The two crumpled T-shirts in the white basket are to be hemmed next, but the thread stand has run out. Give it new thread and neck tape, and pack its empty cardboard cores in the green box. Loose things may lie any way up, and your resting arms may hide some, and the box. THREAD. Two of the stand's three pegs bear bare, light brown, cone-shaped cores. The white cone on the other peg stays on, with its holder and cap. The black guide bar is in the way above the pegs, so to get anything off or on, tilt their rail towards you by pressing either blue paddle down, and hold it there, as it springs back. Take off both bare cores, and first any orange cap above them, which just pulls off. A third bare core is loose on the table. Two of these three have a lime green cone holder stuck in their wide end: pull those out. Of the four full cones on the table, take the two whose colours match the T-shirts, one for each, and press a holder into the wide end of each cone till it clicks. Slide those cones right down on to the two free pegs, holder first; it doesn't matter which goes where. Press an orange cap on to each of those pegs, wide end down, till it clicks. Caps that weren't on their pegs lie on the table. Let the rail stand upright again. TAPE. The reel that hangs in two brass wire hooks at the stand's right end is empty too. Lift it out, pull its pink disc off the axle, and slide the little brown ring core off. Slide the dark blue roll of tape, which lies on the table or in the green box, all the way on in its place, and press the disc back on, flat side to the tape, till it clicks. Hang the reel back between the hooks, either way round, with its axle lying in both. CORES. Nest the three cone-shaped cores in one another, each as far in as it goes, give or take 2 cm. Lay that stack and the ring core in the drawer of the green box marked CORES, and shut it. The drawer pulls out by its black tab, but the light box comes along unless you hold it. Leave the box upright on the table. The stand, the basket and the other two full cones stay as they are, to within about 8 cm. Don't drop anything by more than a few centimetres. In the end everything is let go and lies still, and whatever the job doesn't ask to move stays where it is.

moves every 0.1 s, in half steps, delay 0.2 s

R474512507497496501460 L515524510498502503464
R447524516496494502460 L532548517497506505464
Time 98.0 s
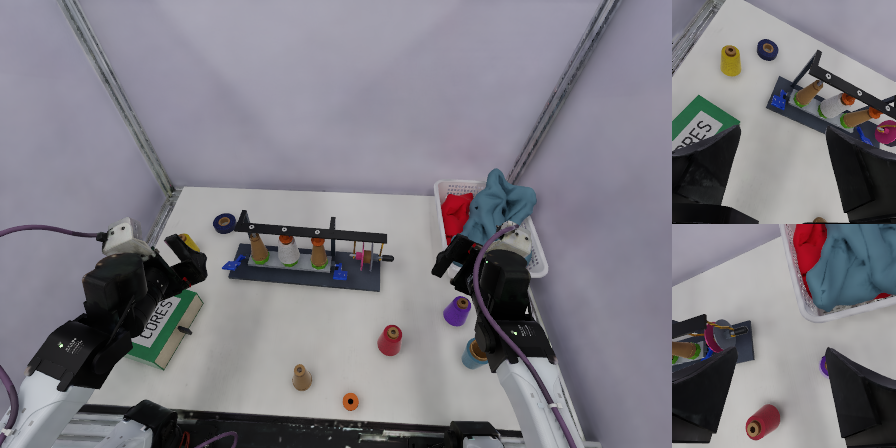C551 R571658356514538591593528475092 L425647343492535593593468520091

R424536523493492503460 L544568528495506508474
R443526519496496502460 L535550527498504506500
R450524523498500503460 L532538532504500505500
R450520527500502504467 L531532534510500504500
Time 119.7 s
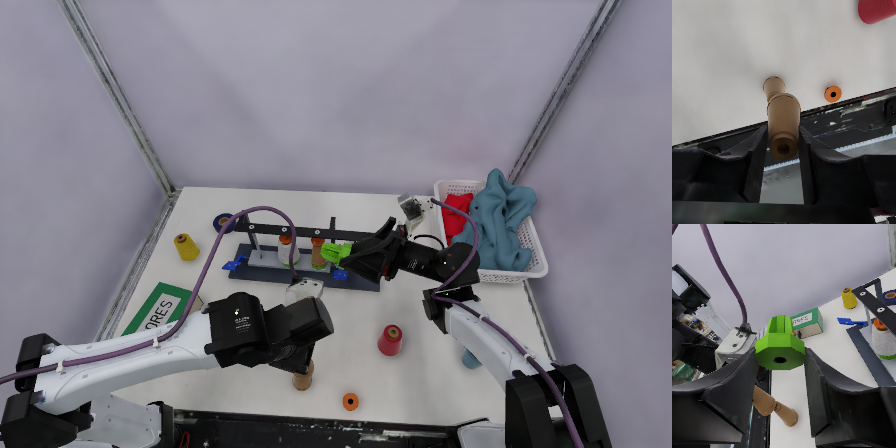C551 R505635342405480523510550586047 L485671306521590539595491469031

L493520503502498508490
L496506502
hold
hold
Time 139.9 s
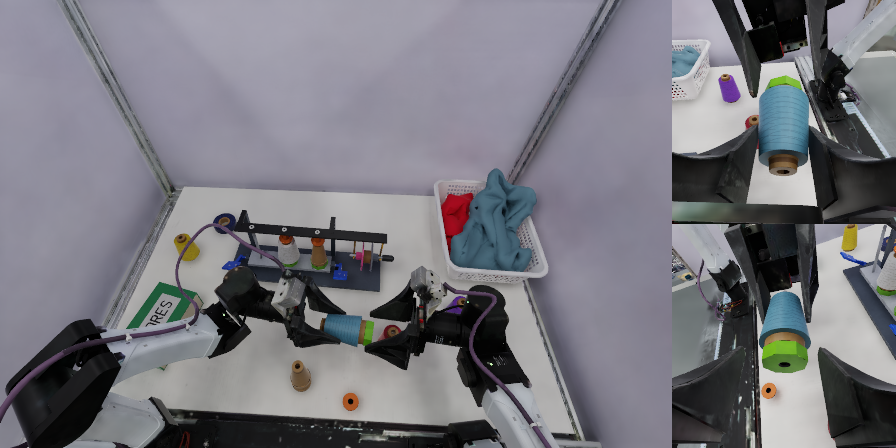C551 R521659316402506521522526594076 L505663319598494482482497402052

R502502485500492500500 L456486543459456491490
R498502485500494500500 L456484543457454489490
R488514516505496489500 L459486543459456491490
R480526544509498478500 L460490541461458490490
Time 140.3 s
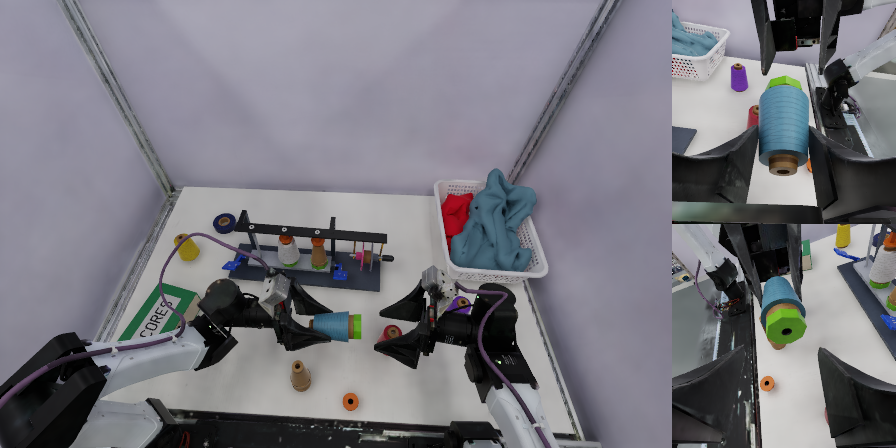C551 R522659315402506521522526594076 L499663321600491500498482402052

R477532556511500471500 L467492538465464492490
R477548571511504464500 L467500538464466494490
R480556573513508461500 L468506536461466494490
R481546568516508463500 L467508534463468495490
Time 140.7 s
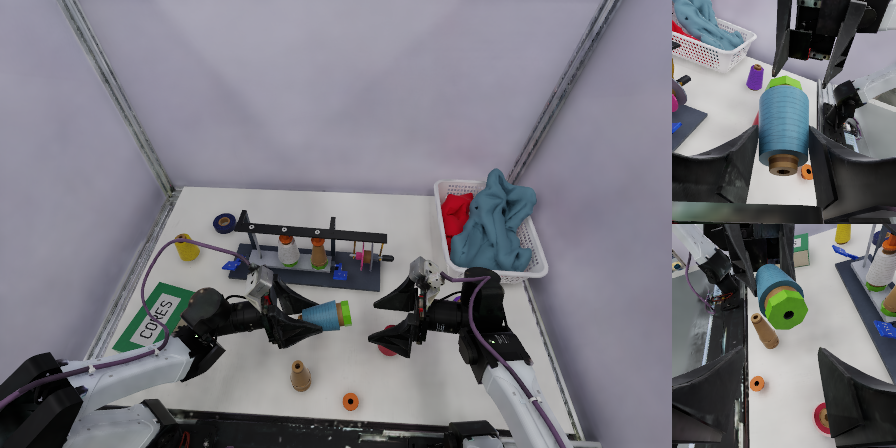C551 R519662323403515519522522595076 L494661324598488517513469406052

R482546574520508461500 L464508534463466495490
R483548576518508460500 L463508536463466495490
R485544573517508461500 L467508534464468497490
R483544576518508460460 L464512534463466495490
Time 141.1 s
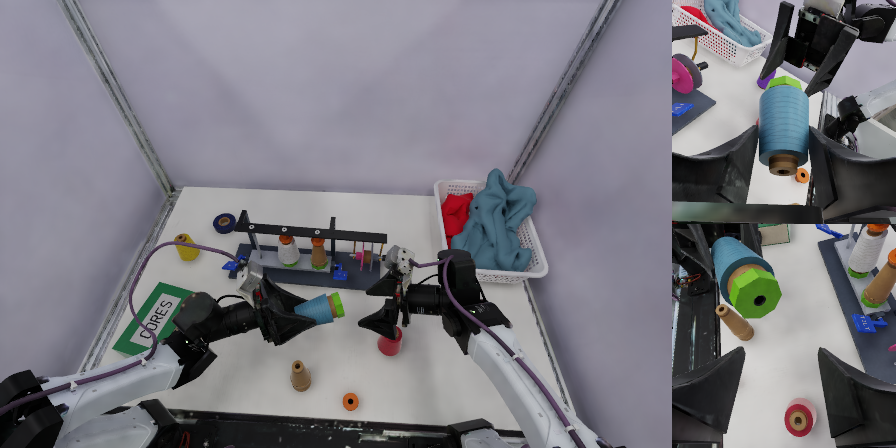C551 R515669333407530522526512596076 L490661327594490532525456414052

R484546578518508460460 L464514534461466494490
R485540573519506462460 L464516531463468495490
R485542576517506461461 L463516533463466495490
R484544578518508460466 L463516533461466494490
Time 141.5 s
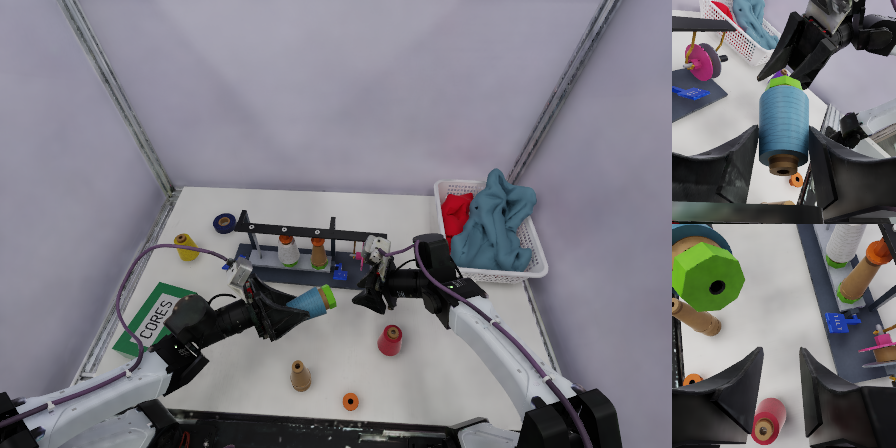C551 R512676346415545527530499595025 L485661329588494547536443426052

R486536571517506461484 L464514531464468494490
R484540575518506460500 L463514533464468494490
R485540576518506460500 L460512534463466495490
R487536572517506461500 L464508531465468495490
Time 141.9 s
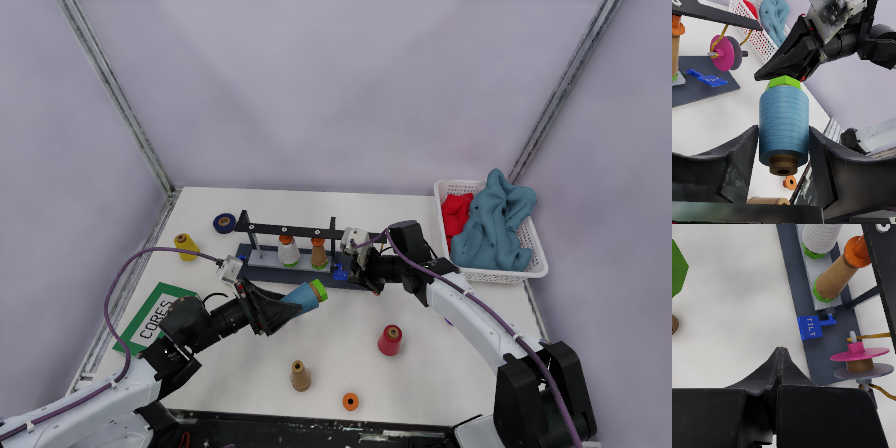C551 R509681356423556531530489595000 L481663331582500558543434438052

R488548568517506461500 L463502533465464492490
R490556565517506461500 L460492537464462489490
R492546550515506469500 L467482534473468490490
R496550526511504479500 L463476536471464489490
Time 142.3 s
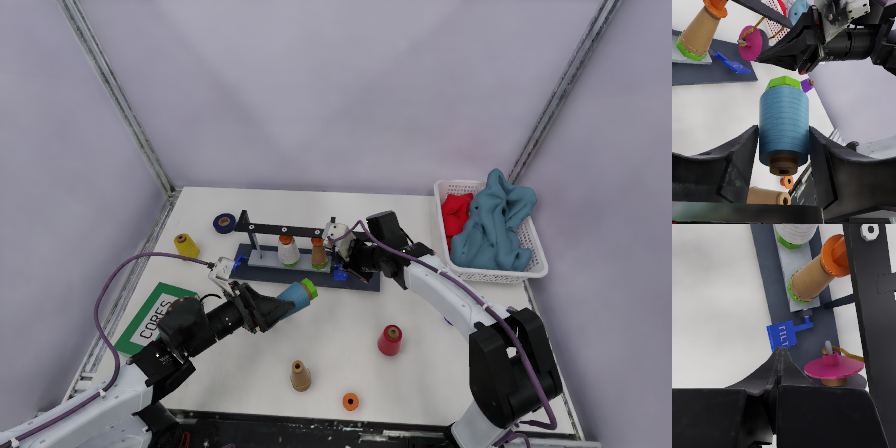C551 R506690368436567537529477593000 L476667333571513569552425460052

R498550506509502489500 L459476538470462488490
R496548491510500495500 L454478540463456488490
R495560473507500497500 L450480542461454487490
R495562471 L448484541458452488490
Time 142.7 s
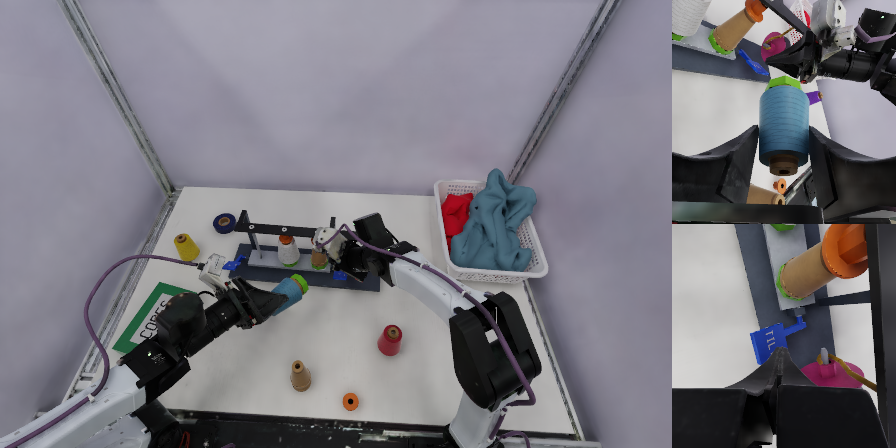C551 R506696369440570539529473592000 L471667336561521576556420477052

R494558472 L447490540458452488490
R498564470 L445494539457452489490
R499568468 L446498537457452489490
R499558471493500496500 L447500535457452489490
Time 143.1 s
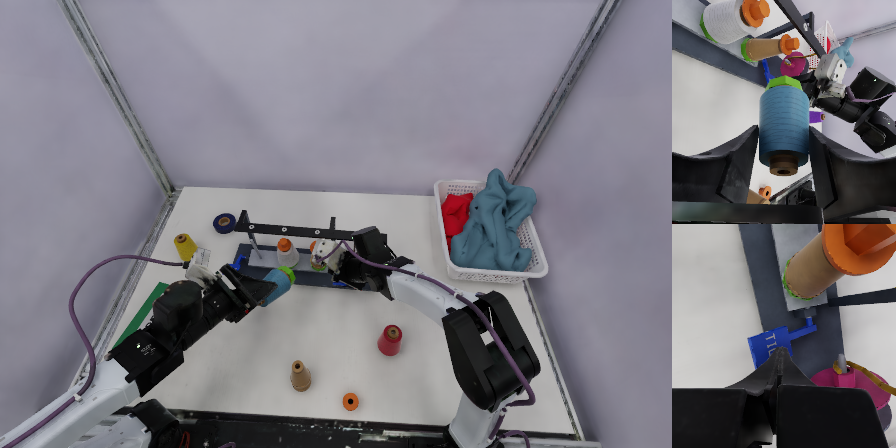C551 R506702368440568542528468591000 L465665340546534582555417504052

R500550474492502495500 L445498534457450489490
R502544475490502494500 L446498532457450489490
R503544473490502494500 L444498533457450489490
R505544473489502495500 L445500531457450489490
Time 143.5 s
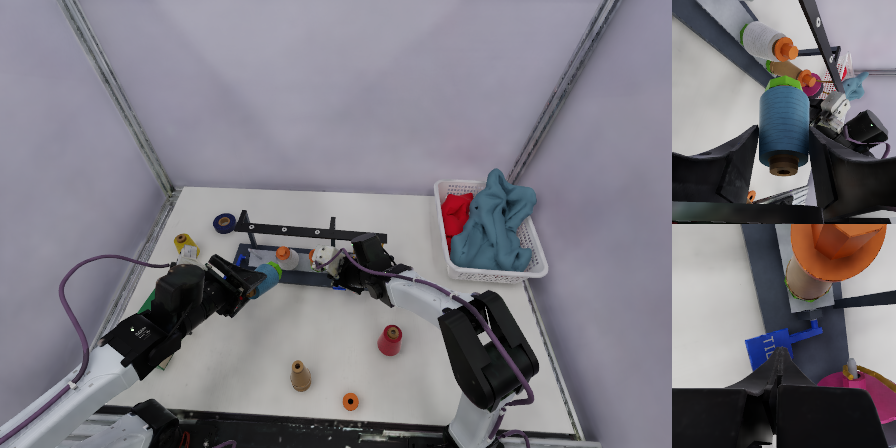C551 R505704368439566544528466590000 L459666344530550581550419531052

R505544473489500495500 L444502529457450489490
R505542473487500494500 L447506528459452491490
R504536474487500494500 L451508526462456493490
R506526475489500495500 L458508521468464494490
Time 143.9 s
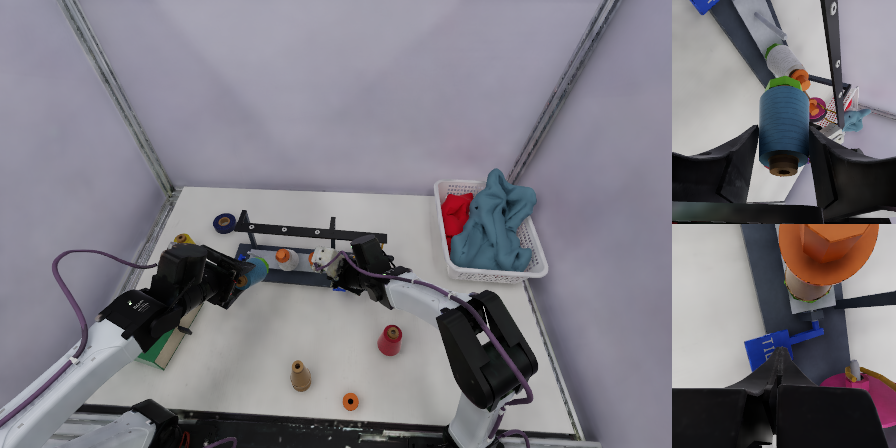C551 R505706368439566544528466590000 L452666348516565575538426556052

R506518480490500496500 L469510519479472496490
R507510488492500497500 L479508518488480497490
R506504494 L486508519492486497490
R505502496 L488504526497488498490
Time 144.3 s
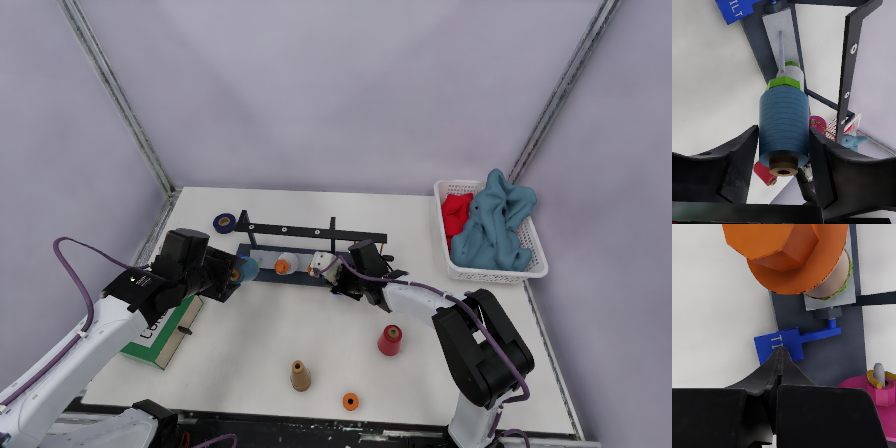C551 R505709365440568542528468591000 L449668350508574567530434569052

R505502496 L489504529497488498490
R504502498 L492500528499490497490
R505502496 L494496529500490496490
R505502496 L495490527503490495490
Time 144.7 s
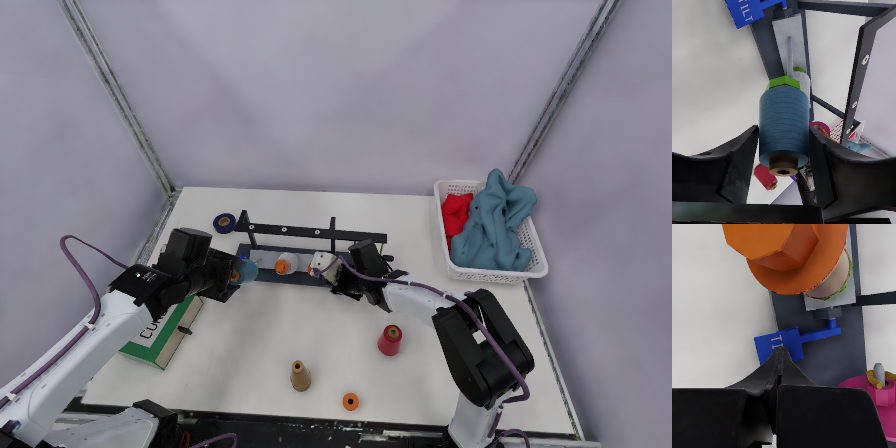C551 R505709365440568542528468591000 L448671351506576564529437572052

R505502496 L496486526505492496490
R505502496 L498484522506492494490
R505502496 L498484522505492496490
R504502498 L496484521505492496490
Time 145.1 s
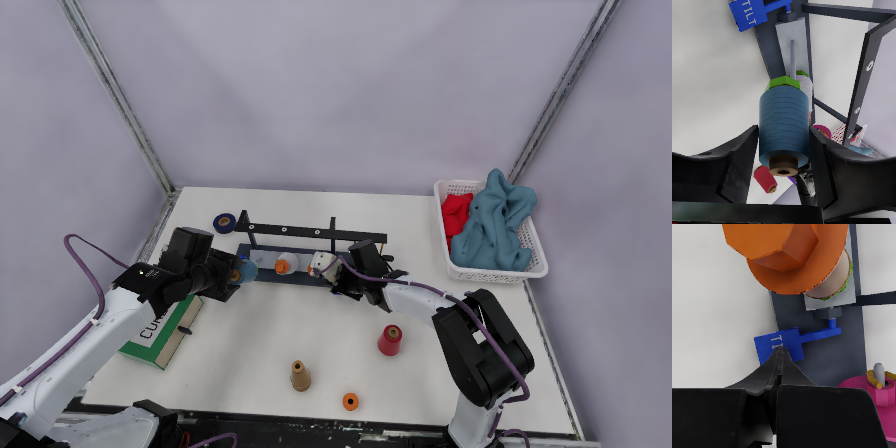C551 R505709365440568542528468591000 L447672352505577564528437573052

R505502496 L497486519505494496490
R505502496 L495486518505494496490
R505502496 L498486515504496498490
R505502496 L499490509
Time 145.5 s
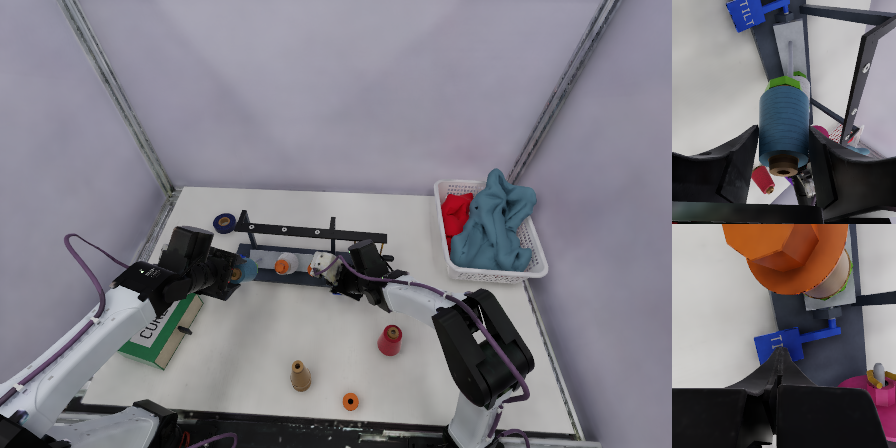C551 R505709365440568542528468591000 L447671353505576565526437573052

R505502496 L502496504
R505502496
R504502498 L499504497
R505502496 L499504497
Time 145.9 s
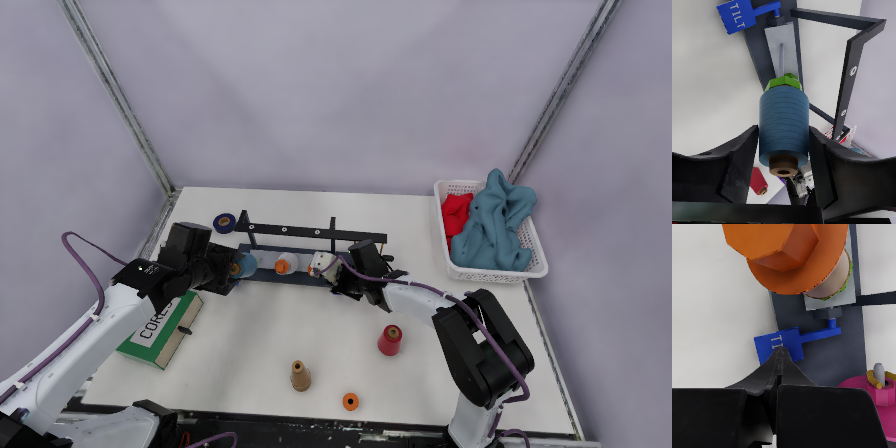C551 R505709365440568542528468591000 L447669355505575566524435572052

R505502496 L499504497
R505502496 L499504497
R505502496 L499504497
R505502496 L499502497
R504502498
R505502496
R505502496
R505502496
R505502496
R505502496
R505502496
R505502496
R505502496 L496506500498498499490
R505502496 L491508499
R505502496 L494508498
R504502498 L494508498
R505502496 L497508498
R505502496 L497508498
R505502496 L497508498
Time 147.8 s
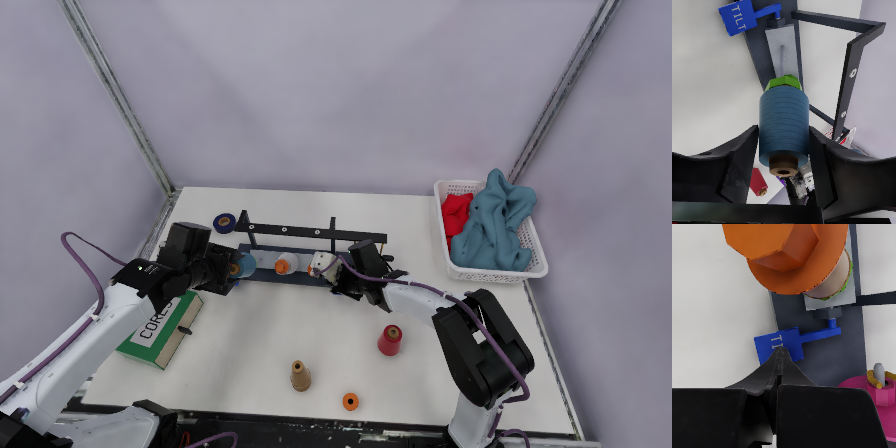C551 R505709365440568542528468591000 L447669355504575566524435572052

R505502496 L497508498
R505502496 L497508498
R505502496 L498508496
R505502496 L499506497
R504502498
R505502496 L504496500
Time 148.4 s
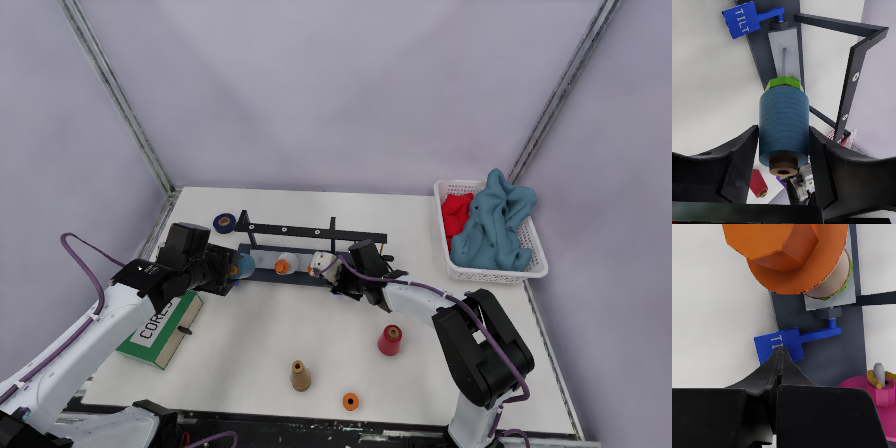C551 R505709365440568542528468591000 L446671355503576565524436573052

R505502496 L504496500
R505502496 L504496500
R504502498 L503496499
R505502496 L503496499
R504502498 L501496498
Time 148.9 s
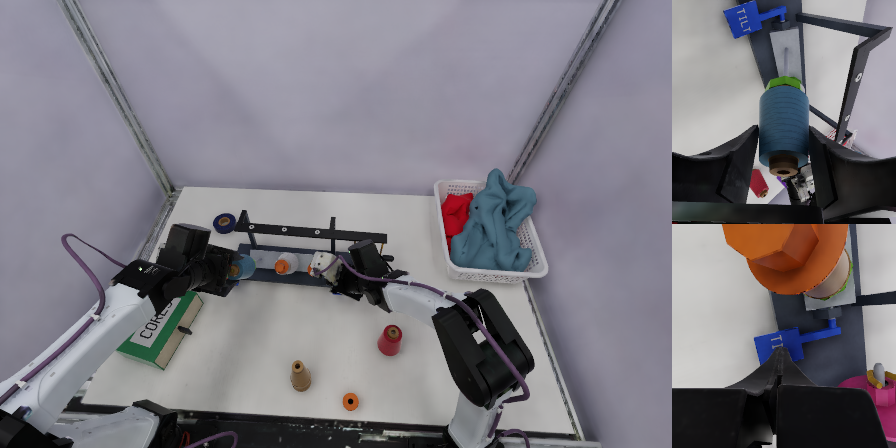C551 R505709365440568542528468591000 L446671355504576565523436573052

R505502496
R505502496
R505502496
R505502496
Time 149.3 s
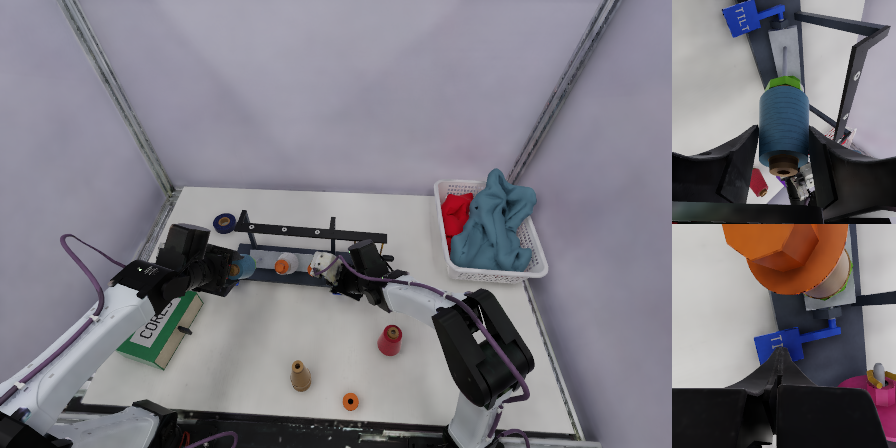C551 R505709365440568542528468591000 L446670355504575565523436573052

R505502496
R505502496 L502508501496500502490
R504502498 L501512503
R504502498 L502518504493500503490
R505502496 L501522506492500505490
R505502496 L502522504492500505490
R505502496 L501518503493500503490
R505502496 L500512507495498504490
R504502498 L500510512495498504490
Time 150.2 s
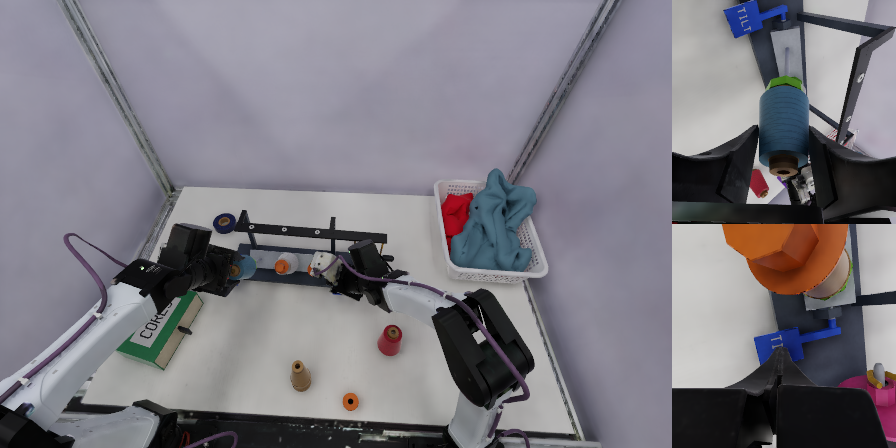C551 R505709365440568542528468591000 L446672355504576564524437574052

R504502498 L500508514493498503490
R505502496 L498506518493498503490
R505502496 L499502513495498504490
R505502496 L499500509
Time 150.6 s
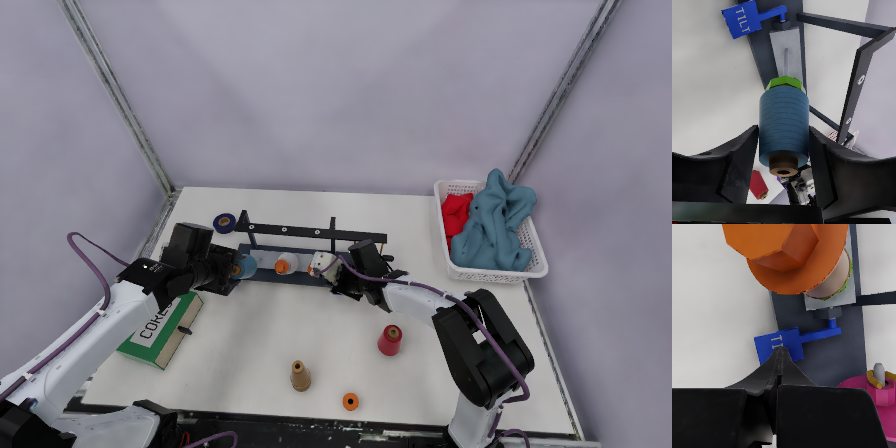C551 R505709365440568542528468591000 L447673356504577564524437574052

R505502496 L498496506
R504502498 L497496505
R504502498 L497496505
R504502498 L498496506
R505502496 L498496503
R505502496 L498498503
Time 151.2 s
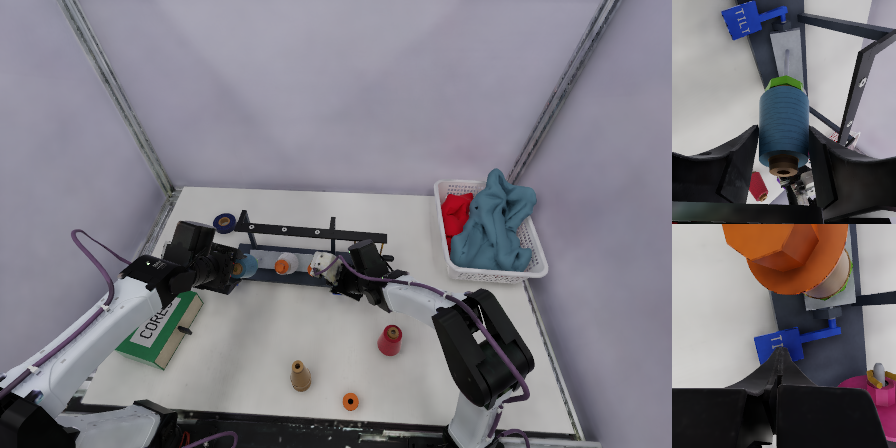C551 R505709365440568542528468591000 L447673357503578563524438575052

R504502498
R504502498
R505502496
R505502496
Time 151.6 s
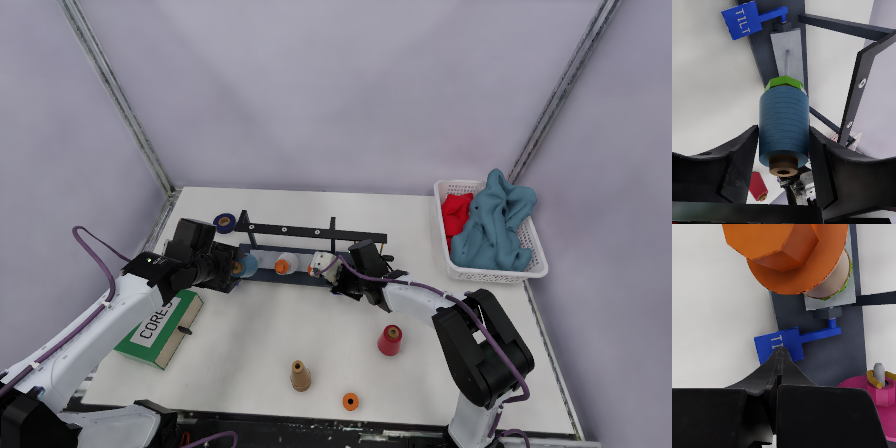C551 R505709365440568542528468591000 L447673357503578562524439575052

R504502498
R504502498
R505502496
R505502496 L502504501504498500490
R505502496 L505508503507498500490
R504502498 L504514505511498502490
R505502496 L502518508513496501490
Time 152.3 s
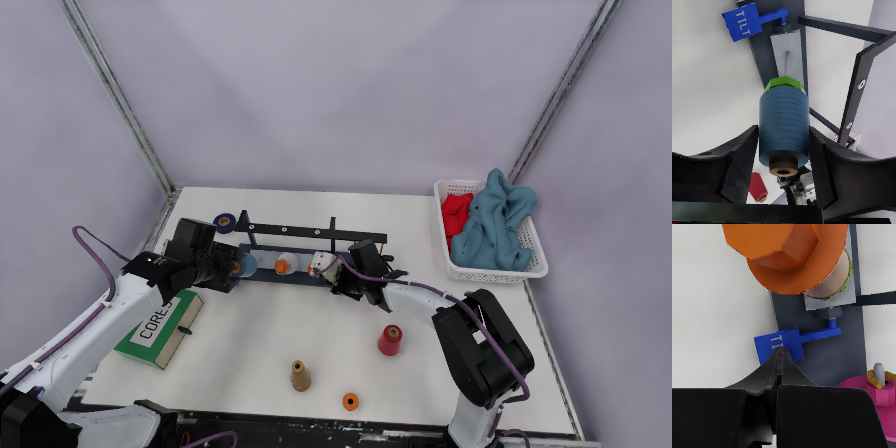C551 R505709365440568542528468591000 L447673357502578563524439575052

R505502496 L501520510512496500490
R505502496 L500516512510496499490
R505502496 L500514512507496500490
R504502498 L499516513506496499490
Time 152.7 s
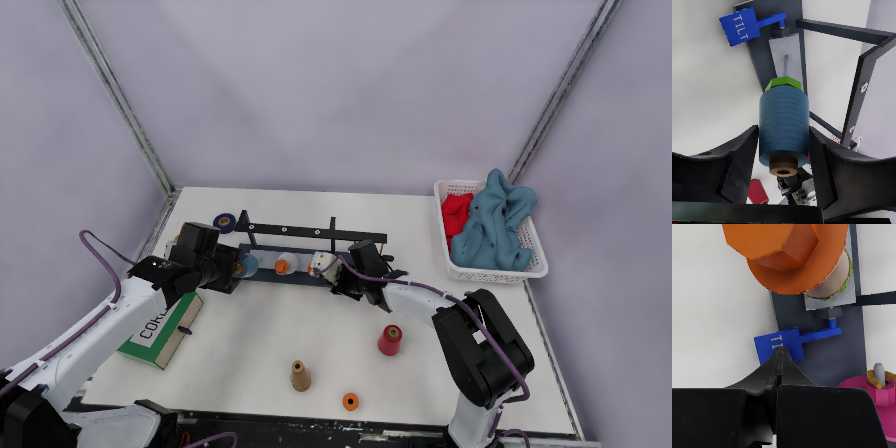C551 R505709365440568542528468591000 L447675359501576565525437573052

R504502498 L498520515506496499490
R504502498 L498522518506496499490
R505502496 L498524518506496499490
R505502496 L501522517
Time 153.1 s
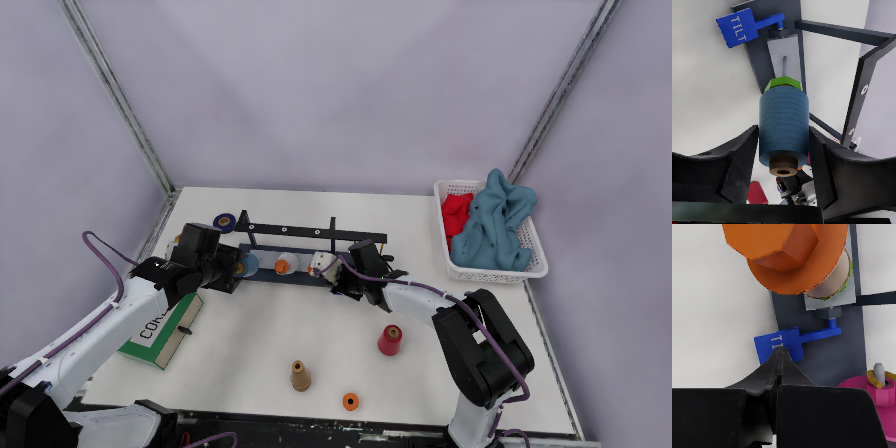C551 R505709365440568542528468591000 L447676360501576566525436573052

R504502498 L501522517
R504502498 L501522517
R504502498 L501522517
R504502498 L501522517
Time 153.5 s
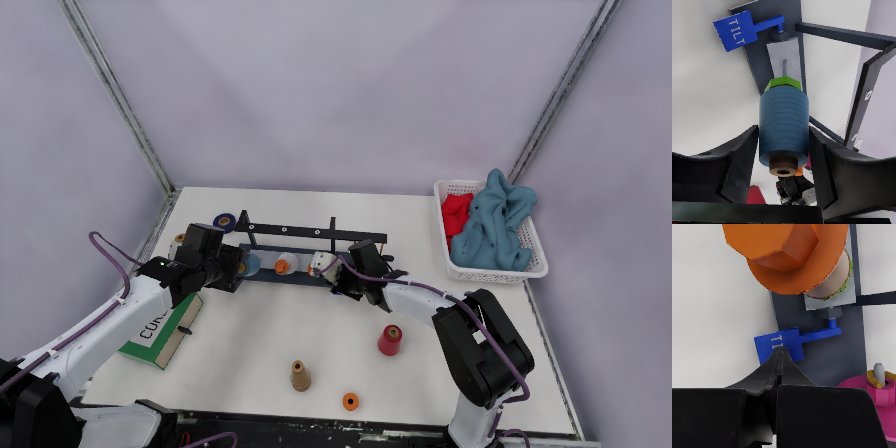C551 R505709365440568542528469591000 L447678361500576566525436573052

R505502496 L503524518
R504502498 L503524518
R504502498 L501522517505500496490
R504502498 L501520517505500496490
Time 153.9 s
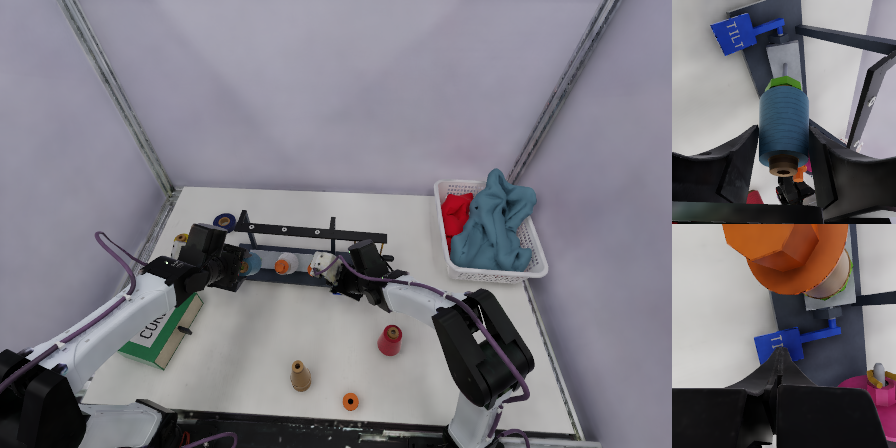C551 R505709365440568542528469591000 L448681363499575566525437573052

R504502498 L501520517505500496490
R504502498 L502520515
R504502498 L502520515505500496490
R504502498 L502520515505500496490
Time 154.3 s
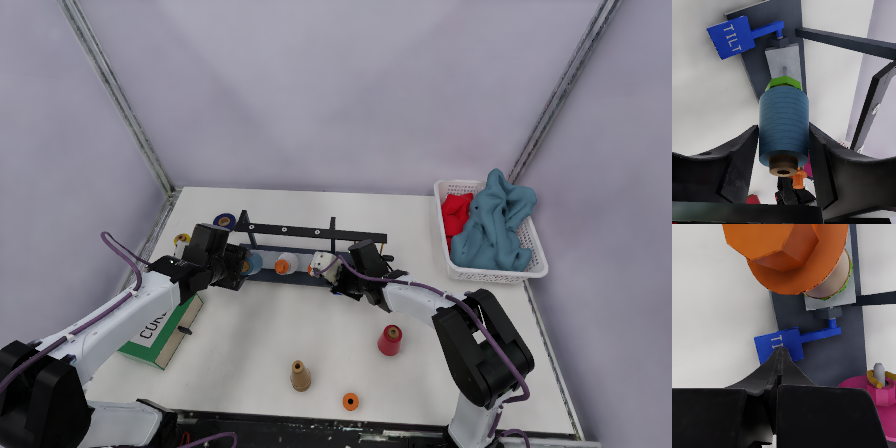C551 R505709365440568542528469591000 L448683365499575566524437573052

R504502498 L500520514505500496490
R504502498 L501520517505502496490
R504502498 L501522517505502496490
R504502498 L500520514503502495490
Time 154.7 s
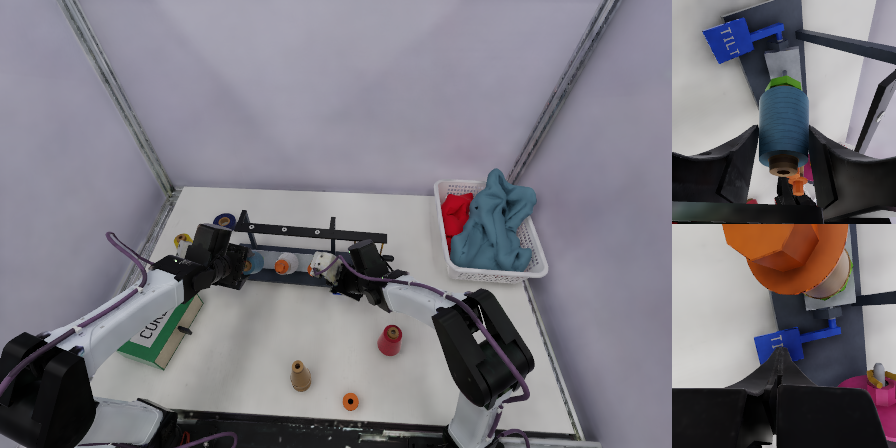C551 R505709365440568542528469591000 L448685367499575566524436573052

R504502498 L500520514503502495490
R504502498 L500520514505502496490
R504502498 L500518514505502496490
R504502498 L500520514505500496490
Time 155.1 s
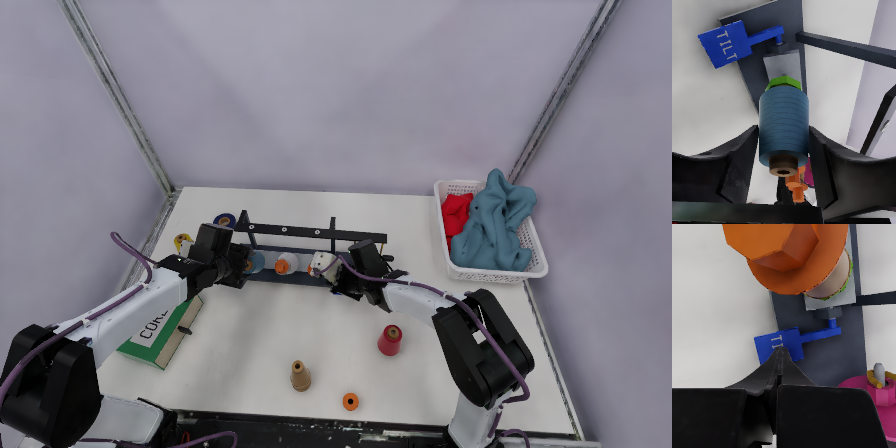C551 R505709365440568542528469591000 L448687368499575566524437573052

R504502498 L502520515505500496490
R504502498 L503522518505500496490
R504502498 L503526521505500496490
R504502498 L505526522505500496490
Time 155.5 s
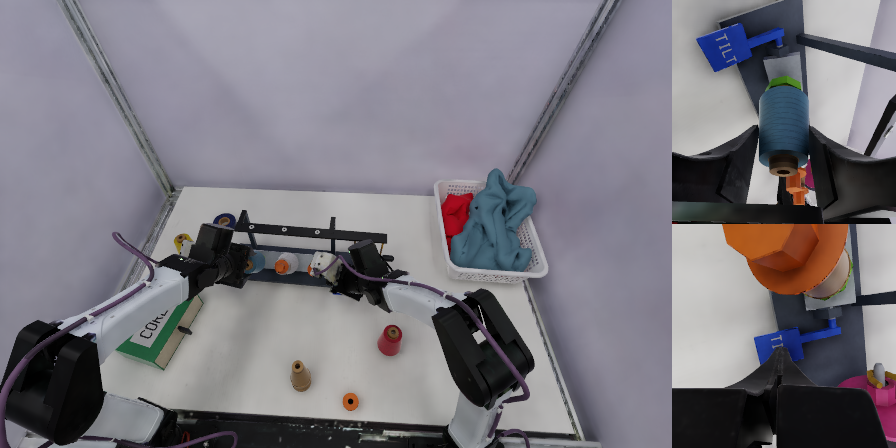C551 R505709365440568542528469591000 L448688369499576565525437574052

R504502498 L504524519506502494490
R504500498 L504520517504502493490
R504502498 L505516515504502493490
R504502498 L506516513504502493490
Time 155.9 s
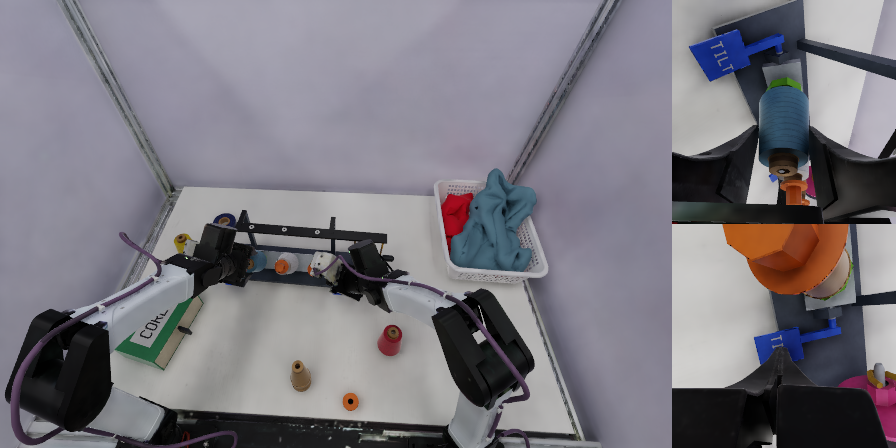C551 R505709365440568542528469591000 L448691372498575566524437573052

R504502498 L506516513503502495490
R504502498 L504516512503502495490
R504502498 L504516512503502495490
R504502498 L504512509503502495490
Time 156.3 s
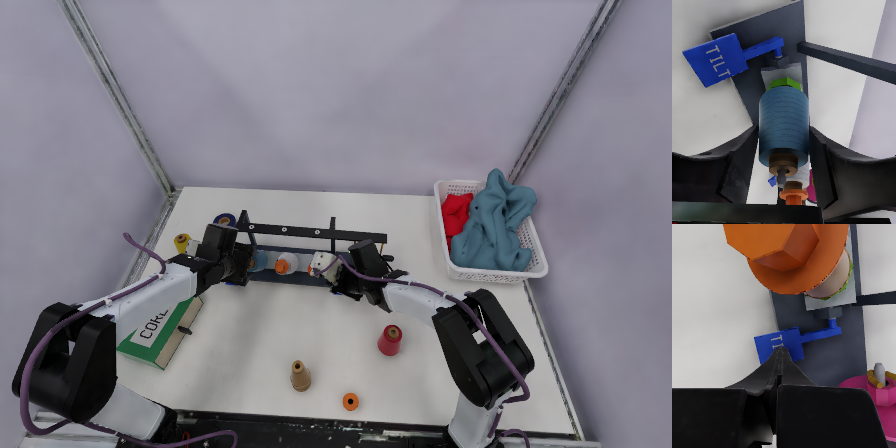C551 R505709365440568542528469591000 L448693373498575566524437573052

R504502498 L504508505503502495490
R504502498 L504506505503502495490
R504502498 L500500500500500500490
R504502498
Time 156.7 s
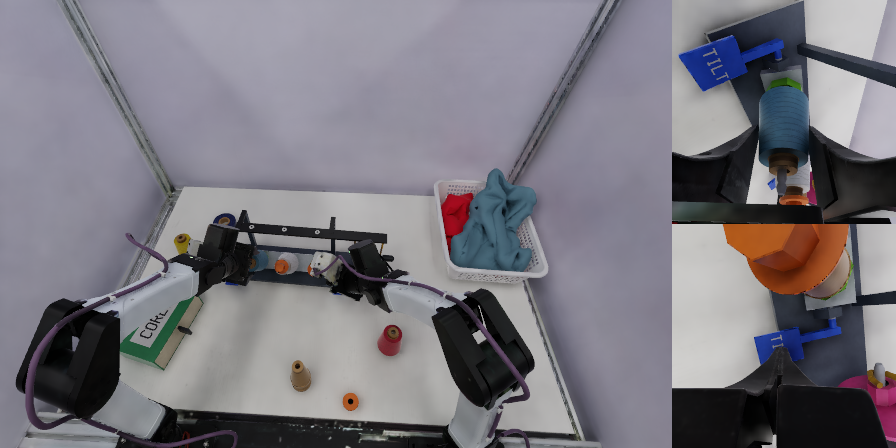C551 R505709365440568542528469591000 L448694374498575566524436573052

R504502498
R504502498
R504502498 L500500500500500500516
R504502498 L500500500500500500516
R504502498 L500500500500500500515
R504502498
R504502498 L499506497
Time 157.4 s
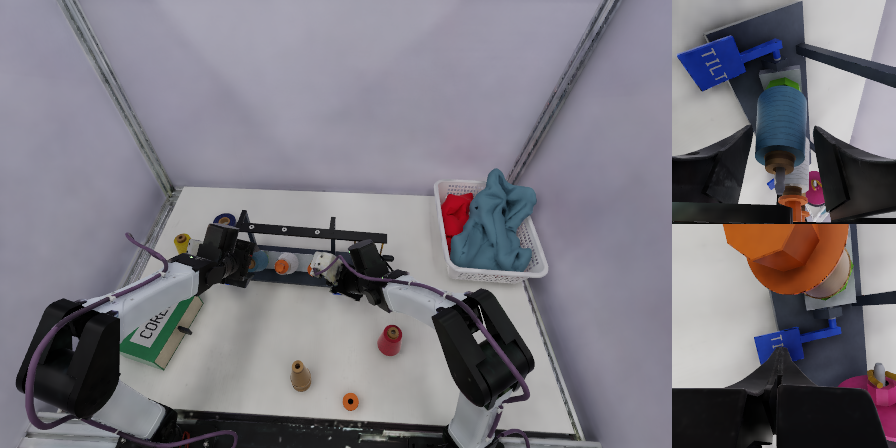C551 R505709365440568542528469591000 L448693375498575566524436573066

R504502498 L499506497
R504502498 L499506497
R504502498 L499504497
R504502498 L499504497
R504502498 L500482477
R504502498 L499460457
R504502498 L499448445
R504482498 L489424431498502499500
R504462498 L483420421494504498500
